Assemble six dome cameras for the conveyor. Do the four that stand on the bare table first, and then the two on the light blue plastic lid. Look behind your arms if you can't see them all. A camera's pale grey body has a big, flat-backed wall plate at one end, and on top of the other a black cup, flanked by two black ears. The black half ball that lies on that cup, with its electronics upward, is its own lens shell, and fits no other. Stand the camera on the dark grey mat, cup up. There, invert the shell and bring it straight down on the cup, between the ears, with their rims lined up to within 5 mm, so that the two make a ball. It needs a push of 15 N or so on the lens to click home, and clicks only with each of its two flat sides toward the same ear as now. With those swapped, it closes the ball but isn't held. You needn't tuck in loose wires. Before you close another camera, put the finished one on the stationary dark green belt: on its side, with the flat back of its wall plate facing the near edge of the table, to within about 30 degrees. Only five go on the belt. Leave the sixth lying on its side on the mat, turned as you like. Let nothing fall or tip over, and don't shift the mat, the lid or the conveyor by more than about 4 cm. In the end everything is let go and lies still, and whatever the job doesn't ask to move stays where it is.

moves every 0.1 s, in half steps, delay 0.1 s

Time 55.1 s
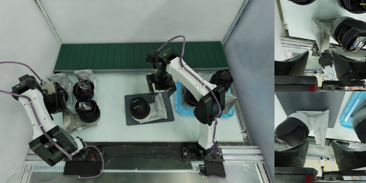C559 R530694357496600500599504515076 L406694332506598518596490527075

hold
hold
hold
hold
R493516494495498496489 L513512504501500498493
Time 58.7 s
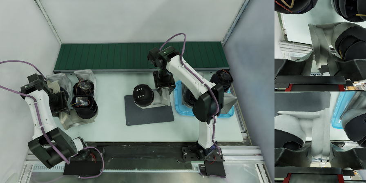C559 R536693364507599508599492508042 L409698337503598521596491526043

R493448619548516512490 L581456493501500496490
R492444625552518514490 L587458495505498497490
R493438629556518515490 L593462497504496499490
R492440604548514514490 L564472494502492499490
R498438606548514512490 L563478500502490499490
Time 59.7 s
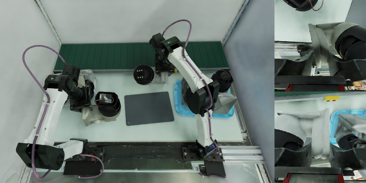C559 R538688390512593536599490493042 L440689338509598519598488515043

R529418619561522506490 L580488524501494498490
R524420607557518507490 L567488520
R532416610560520503490 L566488522503494497490
R539412608561520499490 L567486526506494495490
R547406614564522496490 L584484532506496495490
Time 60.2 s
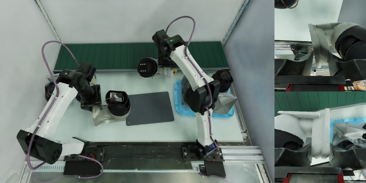C559 R543686399518587546598487485042 L452689339510598515598488515043

R540410604559518499490 L570488525506498495490
R550408605559520497490 L571488528506496493490
R559404603561522493490 L574486531507496492490
R568398606564524490490 L590482533507498492490
R557404594559520493490 L575484527507500492490
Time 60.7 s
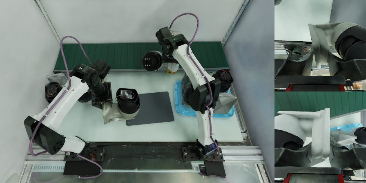C559 R550684408528579554596483476042 L465688342510599512598488514043

R541410579553516497490 L548488523509498492490
R550412576552518495490 L549486523507496492490
R564412578553522489490 L570482523507500492490
R583408585557526484490 L596480529505502489490
R573408576556524488490 L579486522505502491490
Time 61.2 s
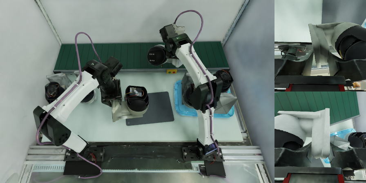C559 R558682415536571560593479469042 L476688345512599511598487512043

R583402577558528486490 L577486521503502489490
R586400576561528485490 L580482520503500489490
R593392580564530482490 L598478523504502487490
R575392570560526487490 L579482515503502489490
R558386557557522492490 L548486506503502490490
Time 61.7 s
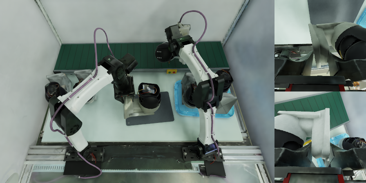C559 R570683421549562562587471460042 L491687348514599510598485509043

R566390557559526491490 L545496503504504495490
R582400560562532487490 L562502508509510498490
R592406561563536485490 L580508511510512501490
R608412557565542486490 L570536509515516505490
R619414557569548485490 L546554507518514510490
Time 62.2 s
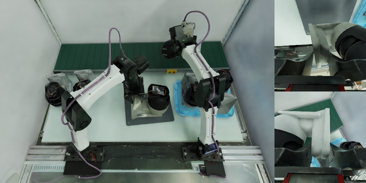C559 R579683426558552562581468451042 L501690348513599508599487503043

R612420552569546485490 L524556511520510510490
R605434546569548487490 L514538517519506506490
R599444540568550489490 L513520520516504501490
R593446536567550491490 L512504522516502496490
R595452531569552493490 L509498519514502496490
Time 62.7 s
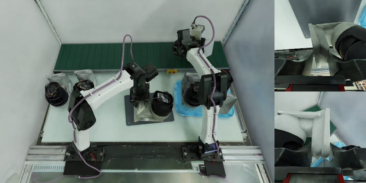C559 R595689431573540555568468434042 L504699347507599510600493498043

R597456525570552496490 L507498517511502497490
R594454522571552498490 L504498514511502497490
R576440519568546497490 L505496512509502498490
R568440516562542496490 L504496507507502498490
R561442514557538496490 L503492503505502497490
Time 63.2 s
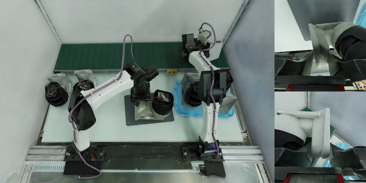C559 R606698432583532545553475419042 L505700349508599514600492498043

R557444513556536496490 L502492501
R557444511552534495490 L501492498
R555442510548532493490 L499492498
R554440508543530494490 L497492497
R550440507542528494490 L497492497
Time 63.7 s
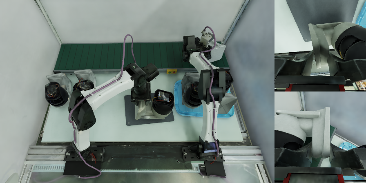C559 R611701433587529540546483413042 L506700349508598515600492497043

R550440507542528494490 L497492497
R552442507540528493490 L499492498
R554444508538528493490 L498492499
R552442507536526492490 L498496499
R550440507534524491490
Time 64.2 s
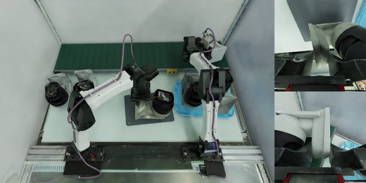C559 R612702433589527537542487410042 L506699349509598516600491496043

R546438506533522493490
R543438504531522493490
R543438504531522493490
R542436506531522493490
R538438505530520492490
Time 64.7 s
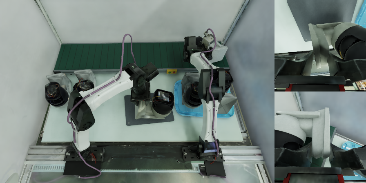C559 R614703434590527536540488409042 L506698349509598516600491496043

R527438502528516492490
R509440505527512493490
R493446510525504495490
R483456514521500498490
R481464513516496501490
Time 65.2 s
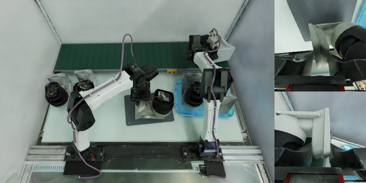C559 R621699433594520528530493405042 L506698349509598516600491496043

R483474507510496501490
R488478505506496502490
R496480501
R502482499
R505482497
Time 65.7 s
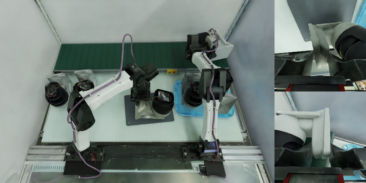C559 R618698434594519530531497405042 L506698349509598516600491496043

R505484497
R505490497
hold
R502508501
R502514501
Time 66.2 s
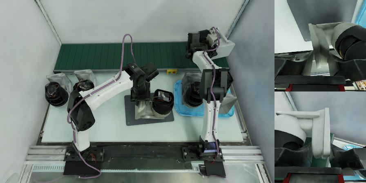C559 R618694434594518530531500405042 L506699349509598516600491496043

R499514502
R499514502
R498512501
R499512504
R499512504
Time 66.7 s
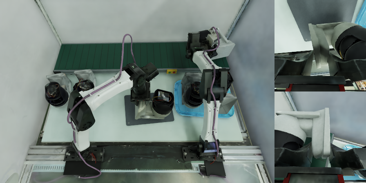C559 R618694434594518530531499405042 L506699349509598516600491496043

R499510504
R499510504
R499510502
R499510502
R499510502
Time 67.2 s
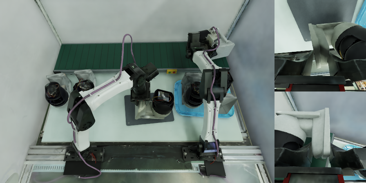C559 R618694434593519531532499405042 L506699349509598516600491496043

R500510500
R500524500496504501490 L499518496501498502490
R502538499493508502490 L498536491500498506490
R502550499491508502490 L500550494501496504490
R504564495489508501490 L506548500
R503572489486506498490 L514528508507498496490
R503570489489504497490 L519508512511496493490
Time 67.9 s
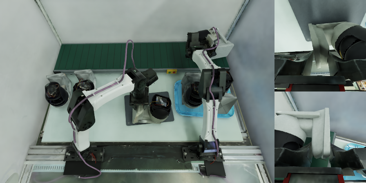C559 R618697435593521530530501405042 L503707346503599511600497496042

R503554489490504497490 L523498515511496493460
R503544489493504496490 L523498515511496493460
R503538489493504496490 L523498515511496493460
R503538489493504496490 L523498515511496493490
R505538489492504498490 L523498515511498493490
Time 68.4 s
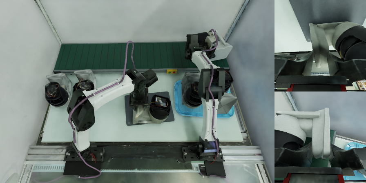C559 R618700435593521529530500405042 L502707346503599512600497496041

R506540487490504497490 L521498515509498492490
R504536487490504497528 L506498508505498497522
R503528489493504496528 L492500500499498502522
R502516492495504496527 L485500493498500506521
R501522490486500498500 L478504489495500509500
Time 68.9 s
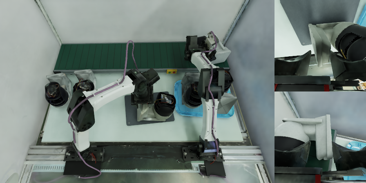C559 R618701435594519528527504404067 L508706350511598519599489497061

R500530487479496500500 L477510487494500513500
R499532489479496502500 L477512487492502512500
R497530489479496500500 L480512490493502510500
R474512482483496501500 L481482488496502507500
R451494475487496502500 L481452486496502505500
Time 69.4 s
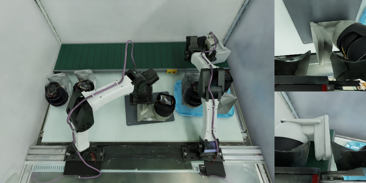C559 R619702434595518526526501403068 L506706348509598517600491498062

R435476466491496502500 L480422484
R433466472 L481424486
R428436474508496502517 L485442487502514501525
R430410475515496507517 L492462491504526499525
R440394476519498508513 L501470496505532497519
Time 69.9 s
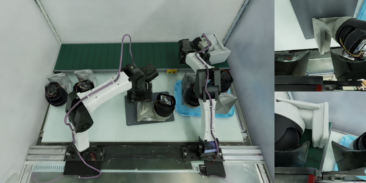C559 R609707429593523527530490405079 L504696346508598516600492497076

R458382494526490518500 L514472502509544492500
R474382509531482528500 L524476505512552489500
R487388521533474537500 L530480505512560487500
R488398532533468543500 L537480509513564483500
R488412534530464545500 L543478511515566479500
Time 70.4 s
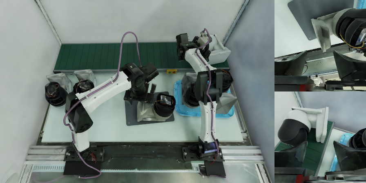C559 R602694428588530536537502407085 L504694346512598516596493474086

R483426530528462546500 L544478513515566477500
R470434518527460548500 L546476514515566477500
R457432510527458550500 L546476514515568477500
R447428497531458551500 L548476514515568477500
R441424487533460552500 L550474515516568475500
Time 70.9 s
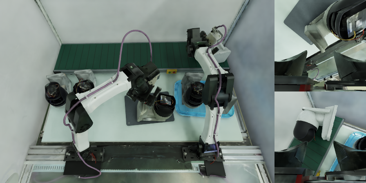C559 R601688430571547553549521415085 L508694347523596514581489443086

R436424477534462554500 L551476517516568475500
R430420475536464555500 L551480517516568475500
R428420470535464557500 L551482517515568477500
R425420465535464557500 L551486517515566477500
R421418457535464557500 L551488519515566477500
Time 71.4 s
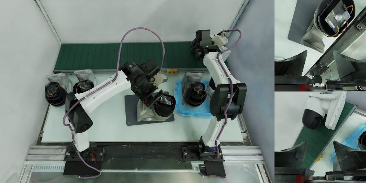C559 R593683422546558568554542427085 L512690348535593509555487418086

R420414453536464555500 L552496520513566479500
R434422470533472543500 L547500518509552484500
R434420470533472543500 L547500518509552484500
R431420465533472543500 L543500515509552484500
R442432470528476538500 L536500513507544485500
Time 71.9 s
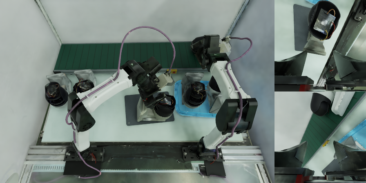C559 R583677412520559578550562440085 L517689349543590502526490404086

R439422461530474540500 L536500511505546485500
R435410460534474541500 L534502510505550485500
R443424466531476536500 L532502512504542487500
R441422461531476536500 L530504511503544489500
R443420466531476536500 L528502511503542489500
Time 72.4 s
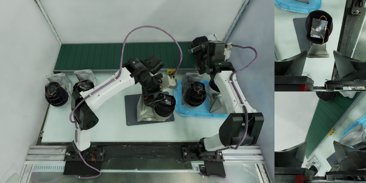C559 R575672403501556583542575449085 L521688350548588495502493400086

R444426464529476536500 L528502511503542489500
R457430475525480528500 L522506509501532490500
R460430480526482525500 L517508505498522491500
R463434483525484522500 L515506505496514493500
R465440479523484521500 L517506507496510493500
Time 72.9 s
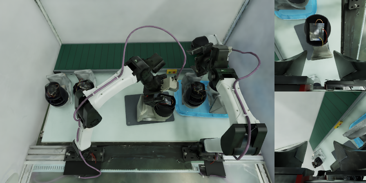C559 R569668397487550586534583457085 L523687350548587490486497401086

R468440480523484520500 L517506507496508493500
R470438483524484518500 L516508509496506493500
R471440485522486517500 L515508507495504494500
R473442486522486517500 L513504506497504495500
R473444486522488517500 L511498503
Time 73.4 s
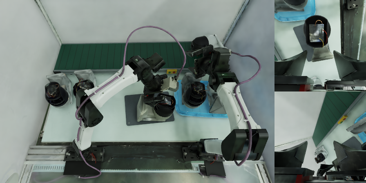C559 R566666394480546586529587461085 L523688351549586486483494402086

R477446487521488515500 L506494502
R480446490520490510500 L502494501
R483446495520490508500 L501496502
R487450496519492506500 L501496502
R487450496519492506500
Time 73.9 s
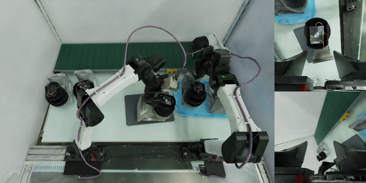C559 R565665393477544587526589462085 L525688351550585485481494402086

R487452496519492506500
R489456497517492505500
R492468500511494503500
R496486501506496502500
hold
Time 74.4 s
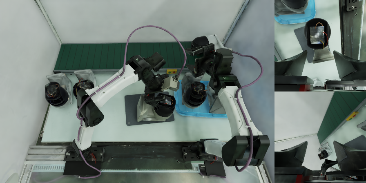C559 R563659392472536589525592471085 L525688351551585485481495402086

R501502502
R503504503
R503506503
R501506502
R501506502
R499506502
R499506502
R499504502
R499504502
R499504502
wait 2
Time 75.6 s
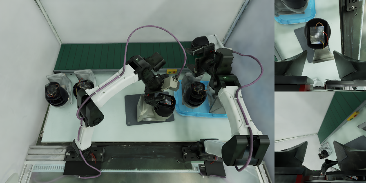C559 R563659392472535589525592471085 L525688351551585485481495402086

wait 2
L511508499502498499500
L525516499503496497500
L534522498503494497500
L534528498502492499500
L532530491500494500500
L524528489
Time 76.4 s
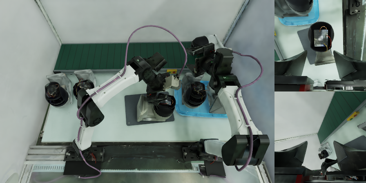C559 R563659392472536589525592471085 L528689353554584490484498401086

L516526490
L507524492
L505526491496498505500
L507532490496500507500
L510536488495500509500
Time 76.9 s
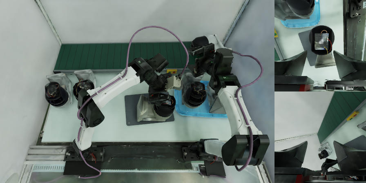C559 R563659392472536589525592471085 L530689353555583491485499401086

L512538487495502509500
L514536488495502509500
L514534489496502507500
L513526491496502505500
L511518493
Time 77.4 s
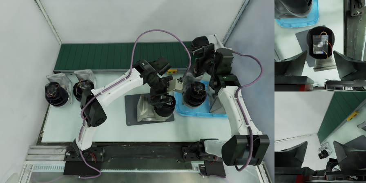C559 R563659392472536589525592471085 L532694352552585489484497401086

L508512494
L508508494
L508508494
L508508494
L506506495
L505504497
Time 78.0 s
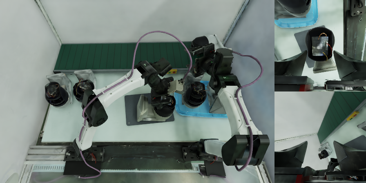C559 R563659392472536589525592471085 L532695351551585488484496401086

hold
hold
hold
hold
hold
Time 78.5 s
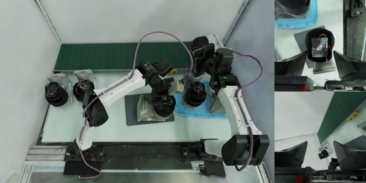C559 R563659392472536589525592471085 L533696351551585488484496401086

hold
L500500500500500500460
L500500500500500500460
L500500500500500500460
L498500499500500500460
L498500499500500500460
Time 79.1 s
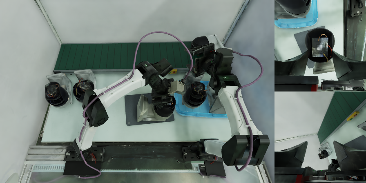C559 R563659392472536589525592471085 L533696351551585488484496401073

L498500499500500500460
L495470496
L492442493501500496490
L488414490
L482402484501498496490
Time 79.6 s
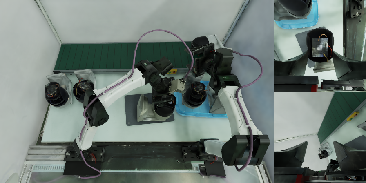C559 R563659392472536589525592471085 L533691352552585489484497401073

L476416482491490489490
L470442481477484485490
L468470480466478480490
L474458482463476464490
L481440492466472452490
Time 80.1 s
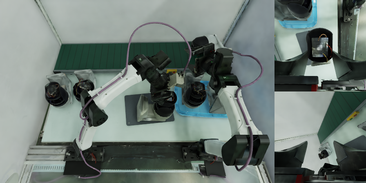C559 R563659392472536589525592471085 L531683349556582487491491401073

L493424496469470443490
L504418495472472439490
L508424494470474439490
L507424496470474441490
L504424499470474441490
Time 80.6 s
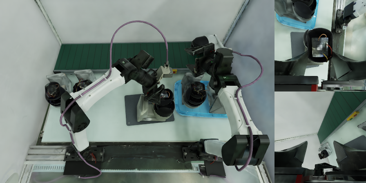C559 R563659392472536589525592471085 L527679349575565487508472404073

L501418502470474441490
L498414501470476441490
L496408501472476441490
L494406500471476443490
R482498476508492502500 L490410497474480446490
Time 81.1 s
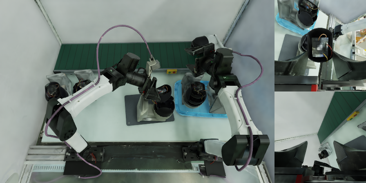C559 R563659392472536589525592471085 L525674349590542494518449416073

R464496452515484505500 L487414496478482449490
R451494433521478506500 L485420495482484455490
R437492416527472506500 L481426492484484457490
R427484416529468507500 L478426489485484458490
R430488421529468507500 L474430488487486461490
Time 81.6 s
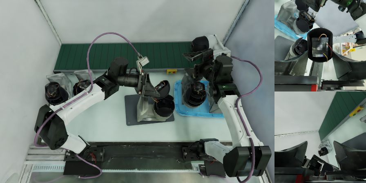C559 R558658384466528590525595480085 L524667349597523502517431429073

R430490421529466509500 L468432488487484461490
R430494419529466509500 L464432487487482461490
R432496421527468508500 L460438486487480461490
R430494419529466507500 L455438482487480461490
R433492417529468507500 L451436481487478461490
